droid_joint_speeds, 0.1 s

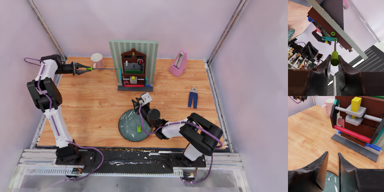R joints 53 92 25 68 18 1, 297 -9 158, 82 57 1, 57 -82 -1, 19. L joints 18 136 120 -69 74 -47, 476 275 204, 31 -91 -27, 70 2 71, 15. Camera -120 -49 917, 50 -1 -86, 1 -100 2

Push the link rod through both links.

[0.00, 0.00, 0.00, 0.00, 0.00, 0.00, 0.77, -0.01, -0.03, -0.03, 0.06, 0.00, -0.05, 1.00]
